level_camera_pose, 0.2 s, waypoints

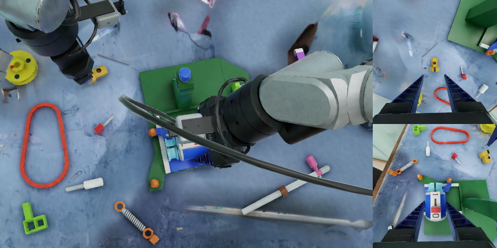R 33 803 181, -54 83 -13, -21 1 98, 54. L -179 793 333, 16 99 6, 52 -3 -85, 55. Camera 858, 2 96 27, 100 -3 0
R508701295446583487479501598054 L455698333516599506552497415055

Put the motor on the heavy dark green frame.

R508701296446583488479500598062
